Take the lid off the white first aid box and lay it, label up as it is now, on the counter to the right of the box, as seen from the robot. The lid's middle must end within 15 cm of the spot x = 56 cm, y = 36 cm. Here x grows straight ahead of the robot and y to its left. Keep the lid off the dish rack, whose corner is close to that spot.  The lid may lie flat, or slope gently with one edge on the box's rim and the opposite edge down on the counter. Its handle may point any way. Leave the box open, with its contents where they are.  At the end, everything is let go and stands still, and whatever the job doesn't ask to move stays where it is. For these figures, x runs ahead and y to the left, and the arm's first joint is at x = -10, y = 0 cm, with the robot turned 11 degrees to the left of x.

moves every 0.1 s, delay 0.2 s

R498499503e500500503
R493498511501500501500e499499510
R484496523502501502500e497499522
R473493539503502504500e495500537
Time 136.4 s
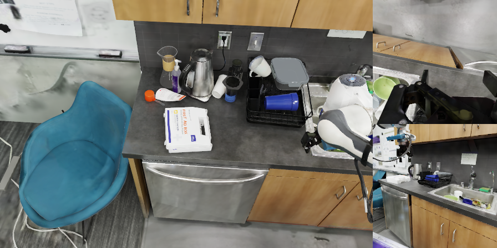C552 R622733404506600497401505489088e655650295

R462493556503503505500e491501553
R453495570504504505500e485505567
R444499581504505506500e477510579
R436505589505506505500e469518586
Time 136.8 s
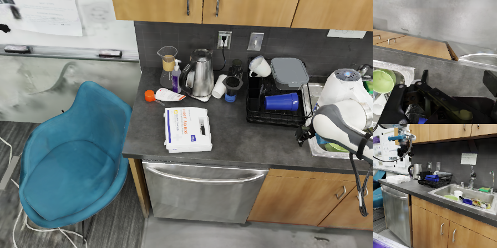C552 R615731412502600500401502490088e654650301

R429511594505507505500e461526589
R423518596506507504500e453536590
R417525595507507503500e445546586
R411531590509506501500e439556580
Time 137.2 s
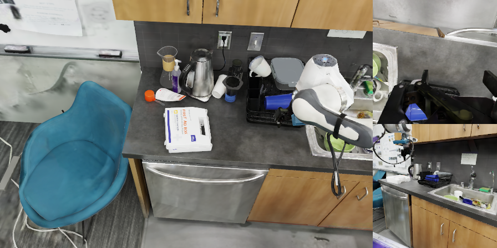C552 R596733438497600507400497494088e646656324

R405536582510505501500e434564571
R402539572512504500500e432571560
R401540560513502499500e433576549
R400539548513501499500e436579539
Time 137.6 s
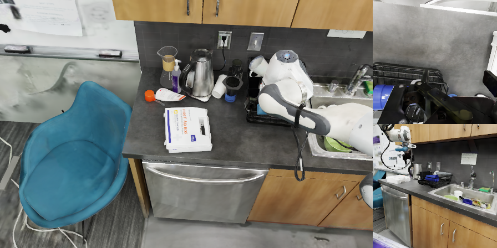C552 R574742457496599515400496498088e632667341

R403537536514499499500e441579530
R409534526514498500500e448577521
R419531518513497500500e455571514
R431525512512497500500e464564510
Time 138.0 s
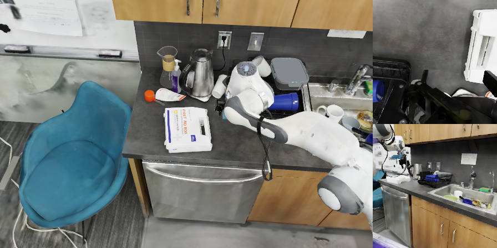C552 R542757467497596526400498496088e614687351

R444518508510498501500e473553507
R461509508508499501500e482540506
R478501509505500501500e490527505
R490496511504501501500
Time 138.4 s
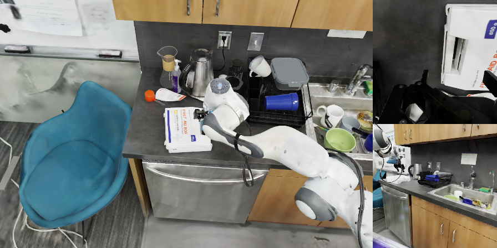C552 R524766467497594534400499492088e605701353

R497494510503501501500
R499494507
R498495504
R498496503
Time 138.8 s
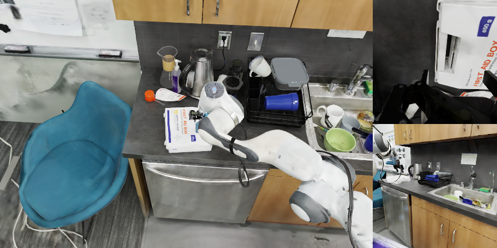C552 R522766468497593537400500492088e603705354

R498498502
hold
hold
hold
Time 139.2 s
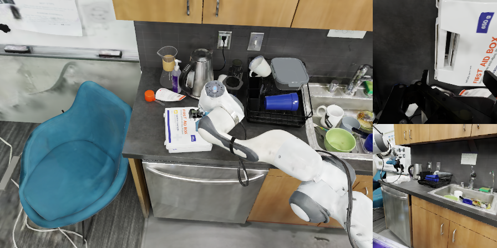C552 R522765469496593538400499492088e603706354

hold
hold
hold
hold
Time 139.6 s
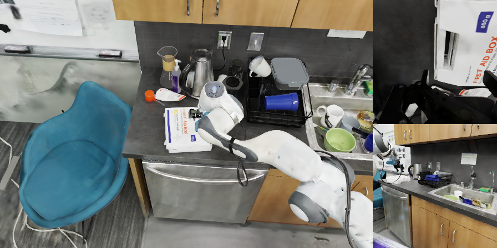C552 R521765469496592538400498492088e603706354

hold
R505507506499500500460
R510515512499500500460
R512528516499499501460
R512536518499498501460
R507531515500497502467
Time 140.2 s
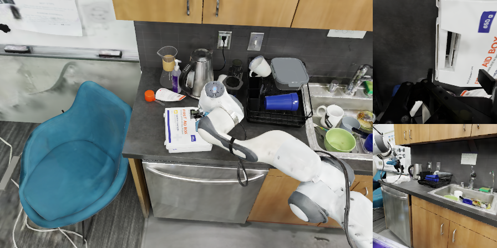C552 R523768471497593537400499494066e603708355

R502529512500496502476
R498524508501496502486
R496518506501496502500
R495515505501496502500
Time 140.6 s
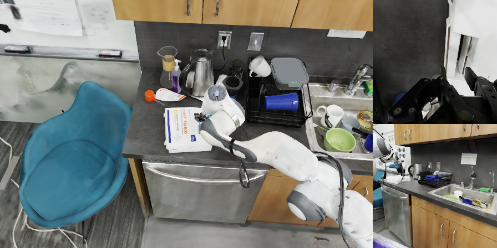C552 R526777473498593536400499495035e603711357

R496514504500496502500
R496511504500496502500
R496510505501496503500
R496510505501496503500
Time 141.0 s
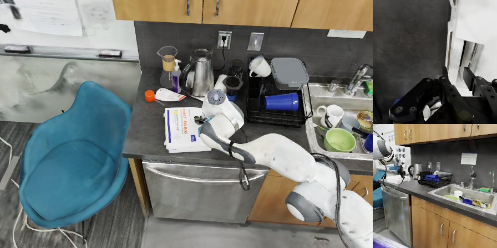C552 R526782473498593536400500494032e603714357

R497508505501496503500
R498509504500497502500
R498509503500497502500
R498508503500497502500
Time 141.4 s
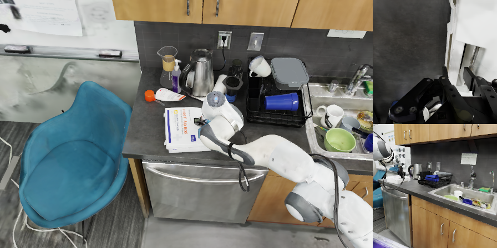C552 R526785474497593537400499494032e603715357

R498507503500497502500
R497504504500497503500
R497503504500497503500
R497501504501497503500
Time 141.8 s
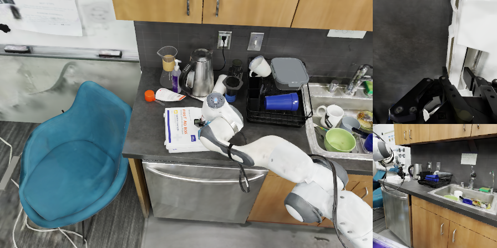C552 R526787474498593536400500494032e603716358

R497501504501497502500
R498501504500497502500
R499502503500497502500
R500501503
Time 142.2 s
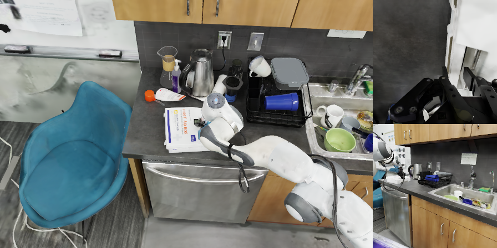C552 R525787474496593536400499494032e603716358

hold
hold
R500500497
R500500497
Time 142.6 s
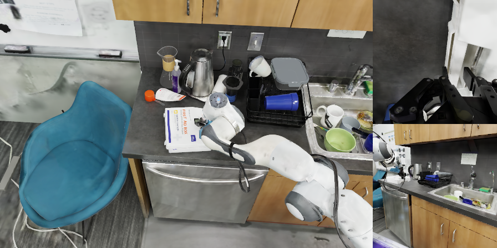C552 R525787475494593537400497491032e604716359

R501500498
R501499498
R501498498
R501498498
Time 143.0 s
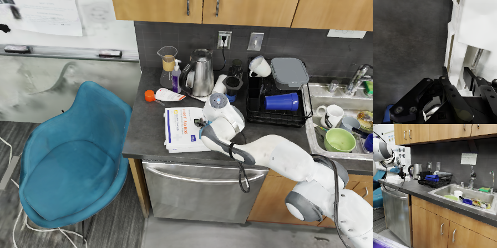C552 R525788475494593536400497491032e604716358

R501498498
R501498499
R501498499
hold
hold
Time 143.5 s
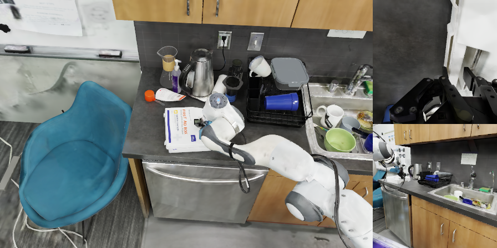C552 R525787475494593536400497491032e603715358

hold
hold
hold
hold
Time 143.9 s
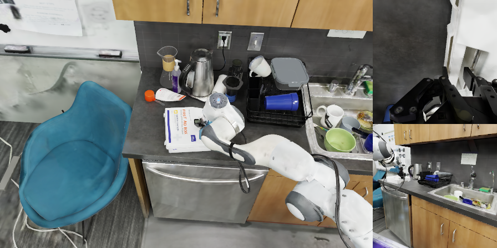C552 R525787474494593536400497491032e603715358

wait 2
R500500501500500499468
R500500501500500499468
R500500501500500500472
R500500500500500500481
R500500500500500500482
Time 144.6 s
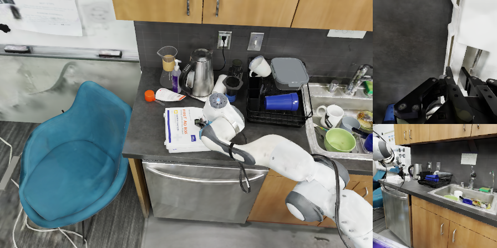C552 R525787475494593536400497491019e603715358

R500500500500500500482
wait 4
R500497500
R500494500
R500487500
R500480500
R500481500
R500485499
R500490499
R500494499
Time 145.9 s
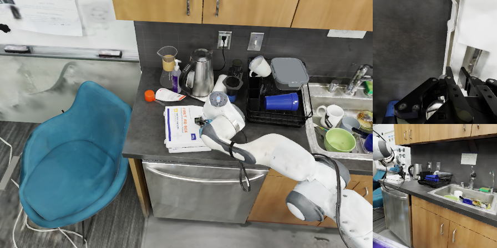C552 R525784475494593537400497491019e604714358

R500495499
R499495499
R499495499
R499496500
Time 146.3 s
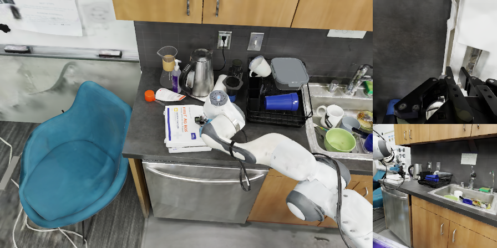C552 R525783475494593537400497491019e604713358

R500498500
hold
hold
hold
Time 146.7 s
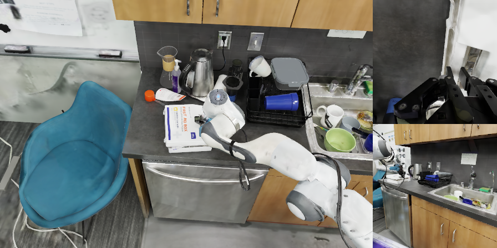C552 R525782475494593537400497491019e604712357

R505488494
R510475488
R521475478
R529479468500501500490
R536488459
R533496461499502500490
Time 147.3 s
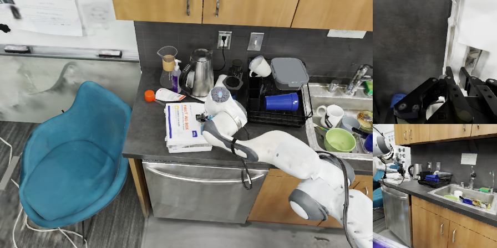C552 R528776473495593537400498491019e605704354

R536501459499503500490
R538502458500504501490
R537503460501505501490
R539502458501507501490
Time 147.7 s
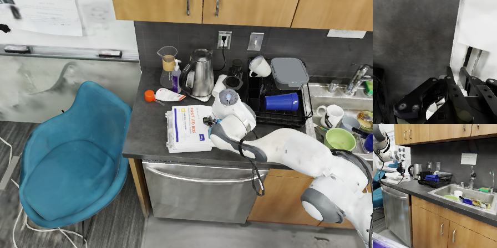C552 R536774465496593536400499492019e607690348

R540500457501508502490
R538499460501508502490
R539499461501508502490
R541499462501509503490
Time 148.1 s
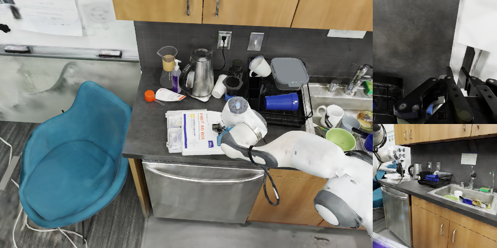C552 R548775455500593536400501497019e612678340

R537499465502508503490
R539501467502508503490
R540502468502508503490
R536502472502507503490
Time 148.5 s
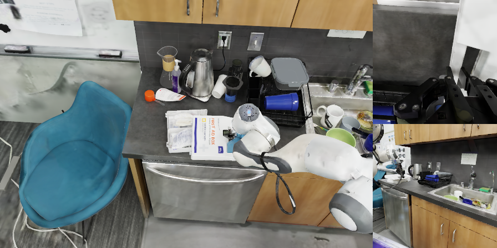C552 R559775447504593536400503504019e617670334

R538504476502507503490
R540505480502506503490
R535505484502505504490
R537505490502505504490
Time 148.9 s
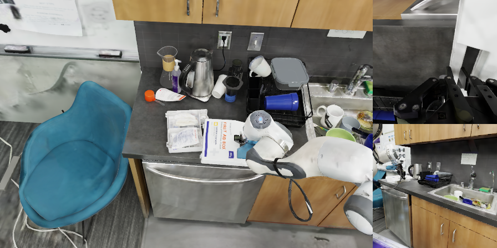C552 R572776442507593536401504510019e622665329

R538504495502504504490
R533503498502503504490
R531506503502502504490
R530509508502501503490
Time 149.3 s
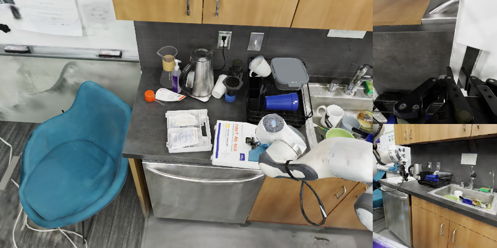C552 R583778440509593536401504513019e626662328

R523519509502499503490
R516525508502499503490
R506525506502499503490
R498527504502499503490
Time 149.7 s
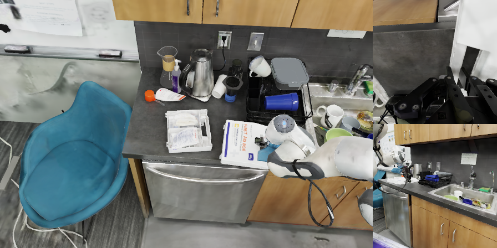C552 R593782442509593536401504515019e628662330

R494525504502499503490
R493523504501499503490
R494520505501500503490
R495516506502500503490
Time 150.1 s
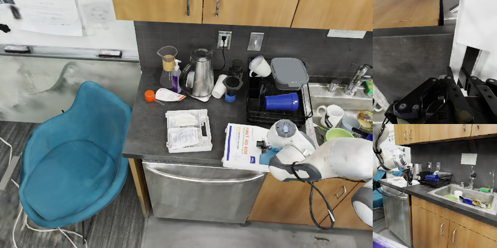C552 R594788442509593536401504515019e627663331

R495514507502500503490
R495512506502500503490
R495512506502500504490
R495511506502500504490
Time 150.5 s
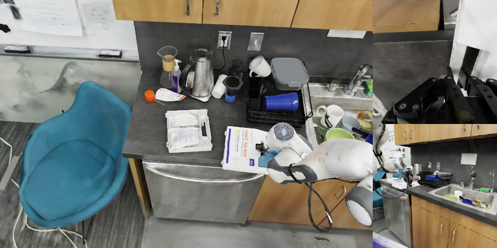C552 R594793442509593536401504515019e624665333

R495510506502500504490
R496508506502500503490
R496506505502500503490
R496505504
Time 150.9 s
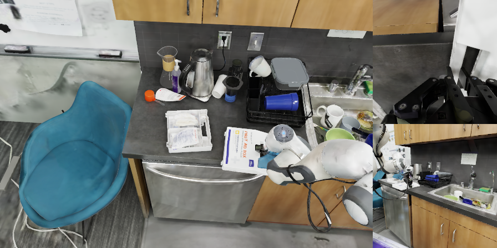C552 R594794442509593536401503515019e623666334

R496505504
R496505504
R497505504
R498503503
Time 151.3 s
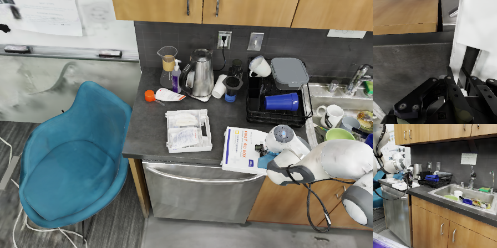C552 R593795442508593537401502515019e623667335

R499501502
hold
hold
hold
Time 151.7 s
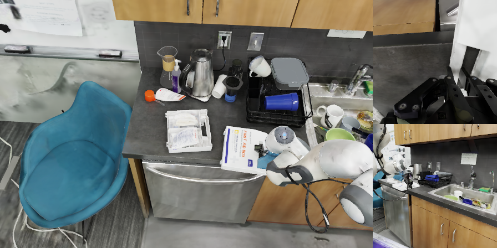C552 R593796443506592538401500515019e623668336

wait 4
R500499500500500500514
R500499500500500500514
R500499500500500500514
R500499499499500500506
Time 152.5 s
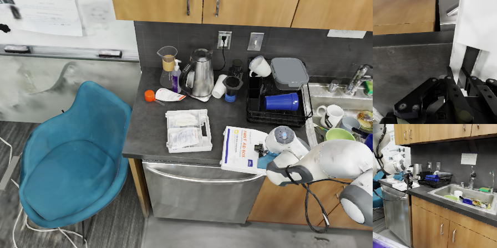C552 R593796443506592538401500515022e623668336

R501500498
R501501498
R502501498
R501500498
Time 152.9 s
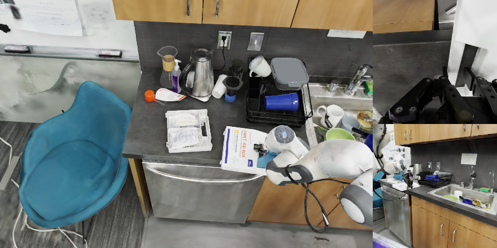C552 R592796444506592538401500515033e623668336

R501500498
R501500498
R501500498
R501494498
R500487498
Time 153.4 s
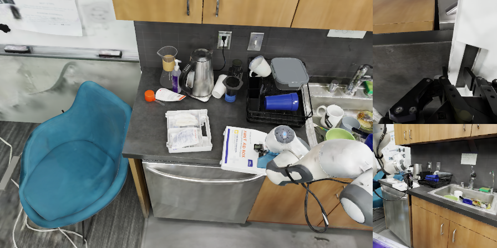C552 R593796444506592538401500515033e623667336

R499473498
R499460497
R499445494501499499540
R500434491501499498540
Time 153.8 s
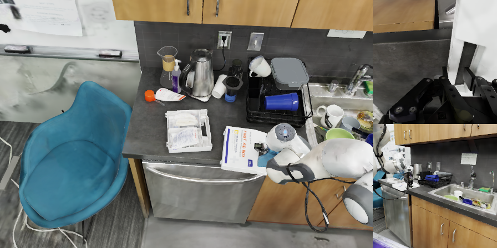C552 R592791443505593537401500515033e626665333

R501435486501500499540
R502440483501501499540
R503462486501502500535
R503482489501502500525
